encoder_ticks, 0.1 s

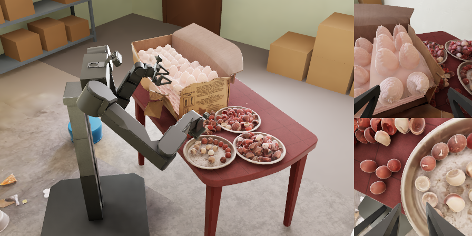R joints -56 31 72 -93 -75 -16 67, 458 -67 76, 10 37 -92, 63 -74 -23, 36. L joints 6 -8 6 142 9 2 -80, 360 240 264, 93 1 -37, 0 -100 -1, 99. Camera 172 -1542 1217, 11 82 -56, 99 -13 0
1415,2404,2872,995,1196,1866,2812,36,2113,1959,2114,3667,2152,2072,1137,99

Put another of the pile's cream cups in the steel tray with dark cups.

1404,2350,2854,1061,1170,1884,2804,35,2113,1959,2114,3667,2152,2072,1137,99
